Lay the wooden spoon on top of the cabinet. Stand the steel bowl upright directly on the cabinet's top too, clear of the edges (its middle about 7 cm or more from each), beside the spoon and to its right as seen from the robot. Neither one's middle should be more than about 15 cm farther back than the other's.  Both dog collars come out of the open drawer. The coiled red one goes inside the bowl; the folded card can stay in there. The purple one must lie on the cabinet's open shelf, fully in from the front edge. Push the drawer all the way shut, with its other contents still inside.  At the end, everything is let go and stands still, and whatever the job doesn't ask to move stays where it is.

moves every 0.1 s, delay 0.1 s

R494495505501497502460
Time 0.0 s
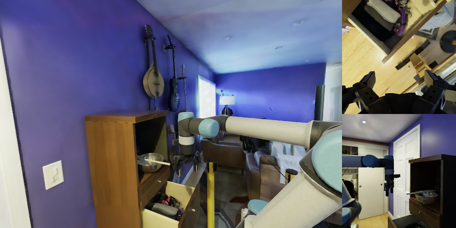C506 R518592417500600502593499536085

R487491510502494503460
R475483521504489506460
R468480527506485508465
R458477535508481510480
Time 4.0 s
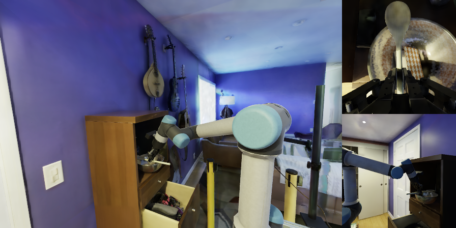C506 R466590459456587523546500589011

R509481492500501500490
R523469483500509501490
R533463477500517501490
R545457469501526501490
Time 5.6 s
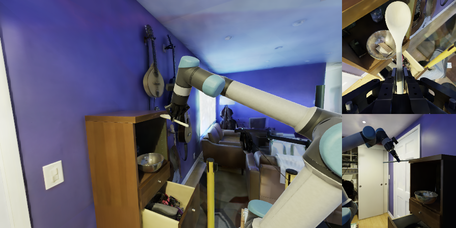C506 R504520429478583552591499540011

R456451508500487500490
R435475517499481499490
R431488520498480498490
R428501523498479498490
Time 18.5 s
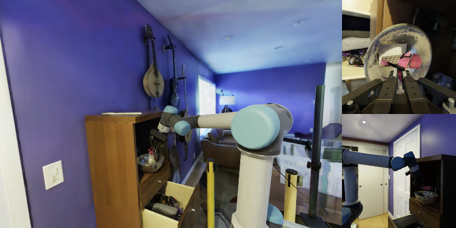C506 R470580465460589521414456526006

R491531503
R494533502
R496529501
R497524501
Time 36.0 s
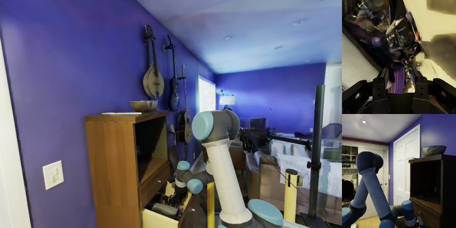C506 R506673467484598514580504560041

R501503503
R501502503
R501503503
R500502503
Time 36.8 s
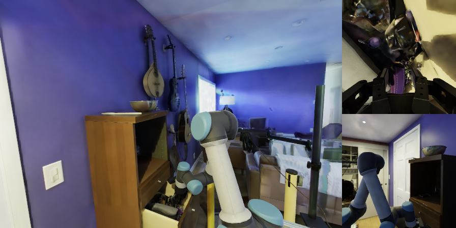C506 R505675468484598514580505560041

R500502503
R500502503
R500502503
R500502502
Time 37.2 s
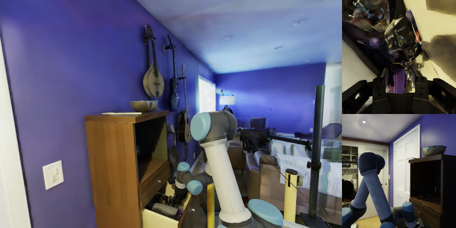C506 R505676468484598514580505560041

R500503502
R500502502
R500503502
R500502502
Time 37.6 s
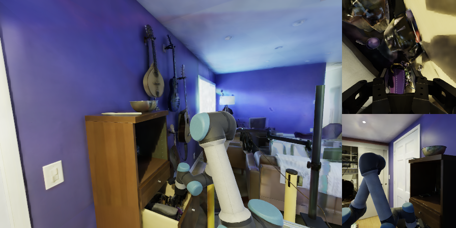C506 R505677468484598514580505560041

R500503502
R500502502
R500503502
R500502502
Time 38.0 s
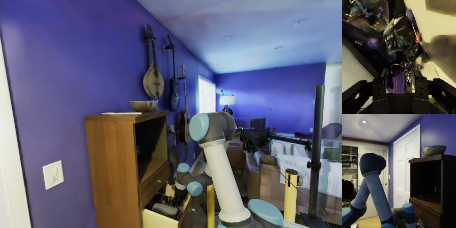C506 R505678468484598514580505560041

R500503502
R500503502
R500503501
R500503501
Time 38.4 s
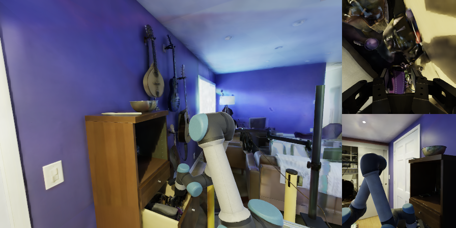C506 R505679469484598514580505560041

R500503501
R500504501
R500503500500500500460
R500502500500500500460
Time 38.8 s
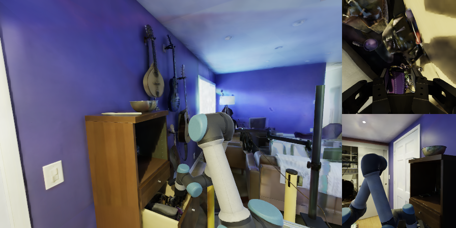C506 R505679469484598514580505560040

R500501500500500500460
R500501500499500500476
R500501499499500500478
R501501499499500500479
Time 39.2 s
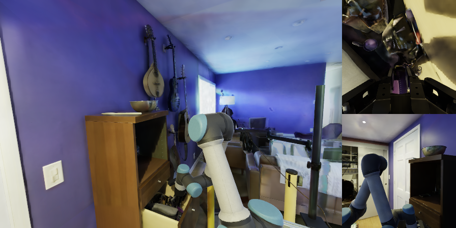C506 R505680469484598514580505560020

R501501500500500500480
R501501500500500500480
hold
hold
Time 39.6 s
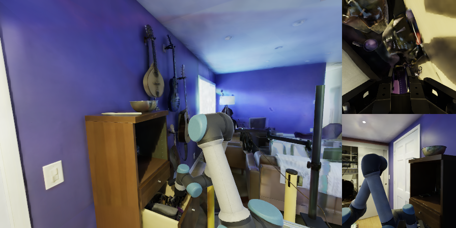C506 R504680469484598514580505560019

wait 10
R502491499
R503480499
R501462500
R500451501500500501490
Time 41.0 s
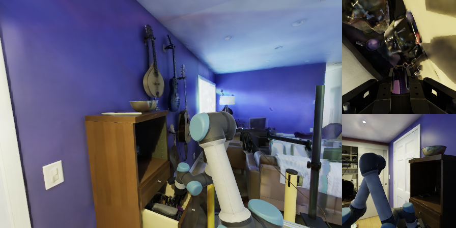C506 R505676468484598514580505560018

R491440504500501504490
R484435504500501506490
R477430504503495507490
R477428501505489507490
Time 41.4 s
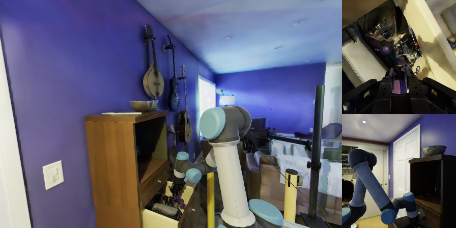C506 R501656469480597513580508560018

R482431496510479505490
R487435492512474503490
R492442488515469500490
R494445488514469500490
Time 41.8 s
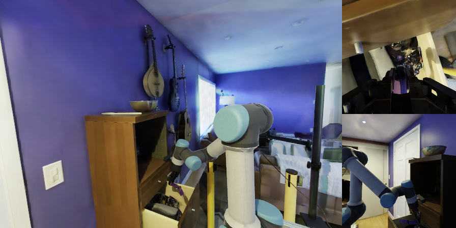C506 R496633467471594518561504579018

R496447488515469499490
R496447488515469500490
R493449490515470499490
R490452490514470499490
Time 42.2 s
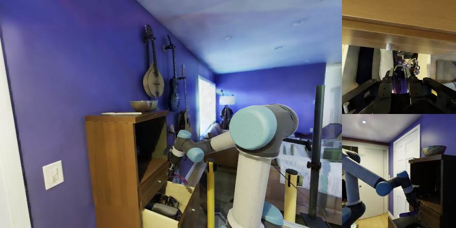C506 R494615463465591522527488596018

R485457493515470498490
R481462494515469498490
R471470498516469496490
R465475501516470496490
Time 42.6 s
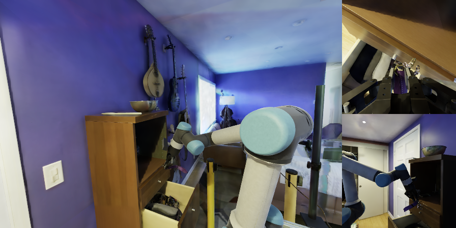C506 R488601460459588523490470595018

R452487506517471494490
R445495509517471494490
R435505513517472492490
R433508515517473492490
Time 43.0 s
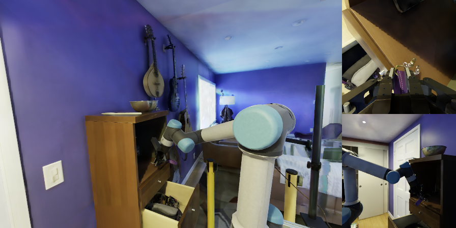C506 R471597462457587525455455577017

R440511515514478493490
R450511513511482494490
R465511510506489496490
R472511509503494497490
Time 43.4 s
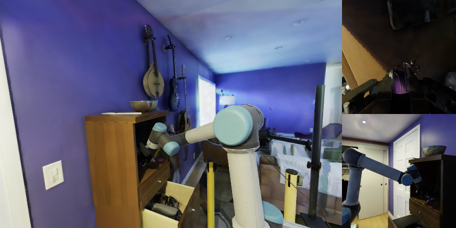C506 R451601467458586528433450554017

R481511508501498498490
R484510508500499498490
R491506505
R496502502
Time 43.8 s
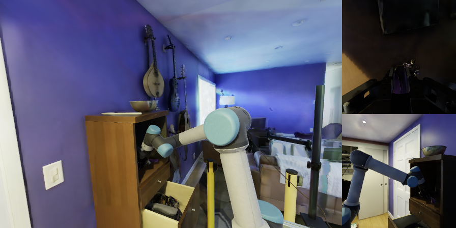C506 R444605470459587527429451551017

hold
hold
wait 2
R500499500500500500514
R500499500500500500513
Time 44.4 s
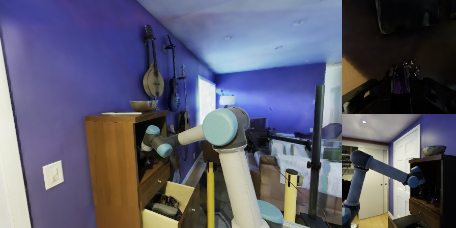C506 R444606470459587527429451551017

R500499500500500500513
R500499500500500500506
R504492498501500501500
R508486496501500502500
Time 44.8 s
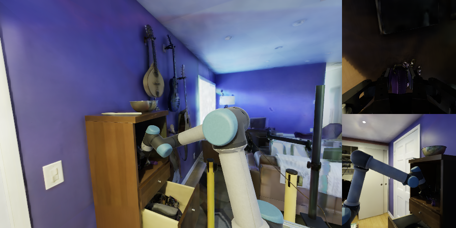C506 R444606470459587527429451551030

R521481491501498503500
R531482489499497503500
R538485488499496502500
R536489489498497502500
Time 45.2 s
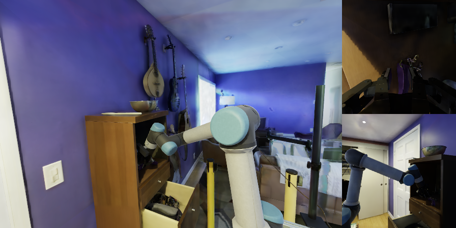C506 R451600466456586526429449549030

R529493492498497501500
R522495495
R511497499
R506498500
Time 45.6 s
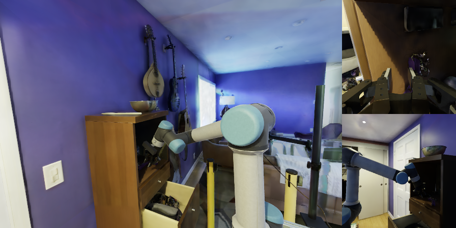C506 R460598463454586522428449547030

R502499502
R502499502
R502500502
R502500502
R502500502
hold
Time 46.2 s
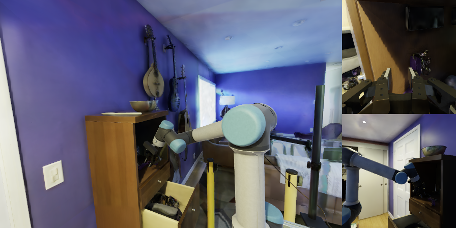C506 R461598463454586523428449547030

hold
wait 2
R510501498
R520502496499500499500
R538505492499499497500
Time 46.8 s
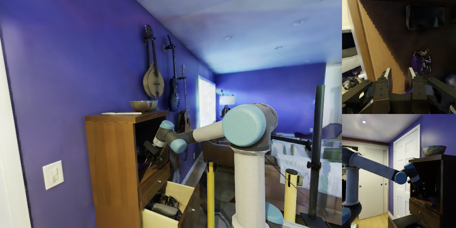C506 R463598463454586522428449547030

R549507490498499495500
R562510488498499494500
R567511487497499494500
R569515486498499494500
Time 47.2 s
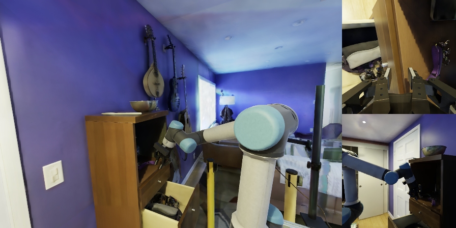C506 R481601459459589520425455548030

R568518485498499494500
R567523485498499494500
R566525486497499494500
R564530486498498494500
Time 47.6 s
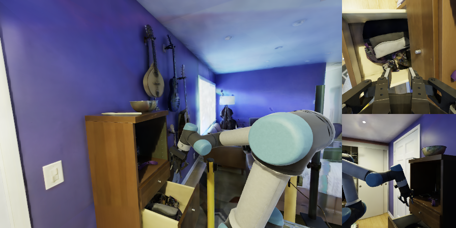C506 R505607453466592517421462548030

R562532485498498494500
R561537484498498495500
R560538485498499495500
R558542486498498495500
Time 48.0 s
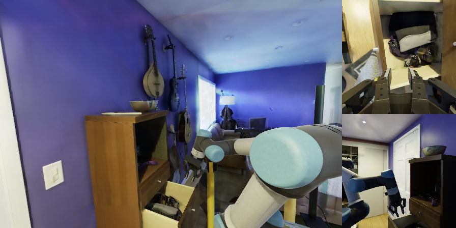C506 R527619448472595514418469547030

R556543487498498495500
R541553493498498496500
R527560500499499496500
R504559508
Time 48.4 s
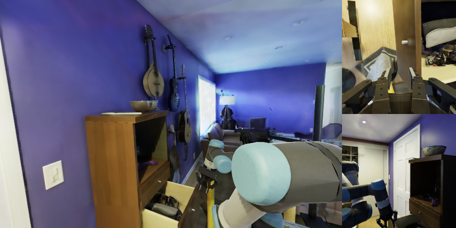C506 R545636444477597511415474546030

R491550512
R485535511
R487525507
R494511502
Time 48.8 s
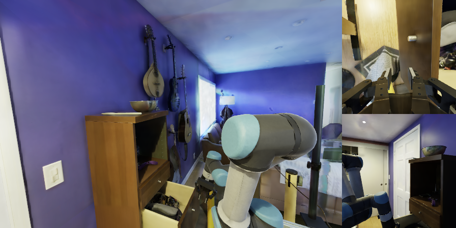C506 R543652448478597511415475546030

R496506500
hold
R499501499
hold
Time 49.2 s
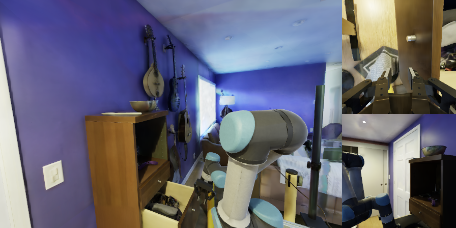C506 R542654448478597511415476546030

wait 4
R496500502500500501500
R493500503501500502500
R490500505501500503500
R490500505502500504500
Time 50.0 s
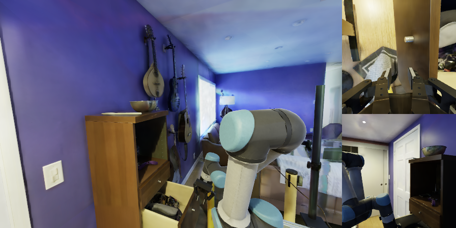C506 R541654449477597511415474546030

R485500507502500505500
R481500508503500506500
R471500513504500509500
R465500516505500511500
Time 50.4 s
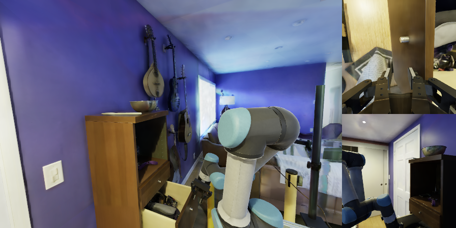C506 R535654452471595514417468545030

R460499519506500513500
R460499519506500513500
R460498519506500513500
R460499519506500513500
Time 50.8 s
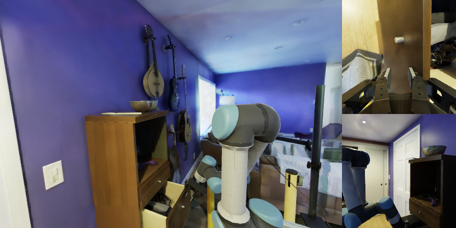C506 R522654458458588521423453542030

R460498519506500513500
R460499519506500513500
R460498519506499513500
R460499519506499513500
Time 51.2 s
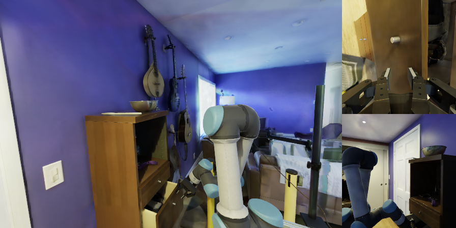C506 R508654465445579527431438538030

R462499518506500512500
R464499517506500511500
R470499514505500509500
R475499511504499508500
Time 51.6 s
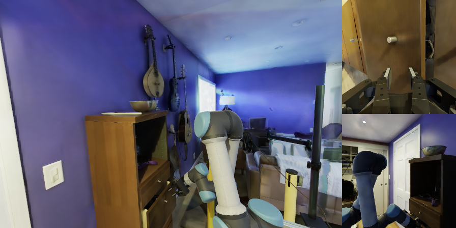C506 R495654472434568533441426533030

R483499507502500506500
R487499505501500504500
R491499503
R493500503
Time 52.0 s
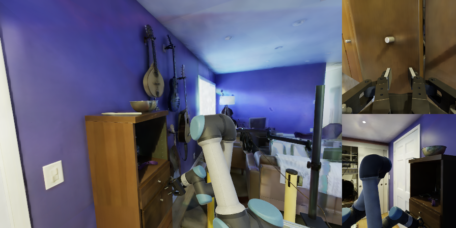C506 R489653474430562535446422531030

R495501502
R496501502
R496501501
R496500501
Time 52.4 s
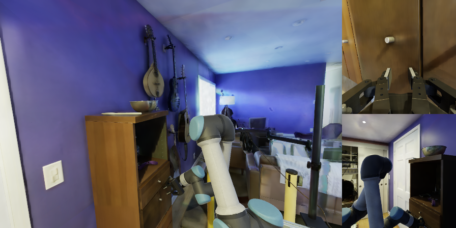C506 R487653475430562535446421531030

R497500501
R497501501
R498501500
hold
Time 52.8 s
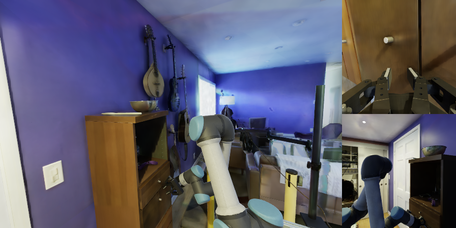C506 R486653476429562535446421531030

hold
hold
R509500496499500498500
R518499491498500496500
R530495487496500491500
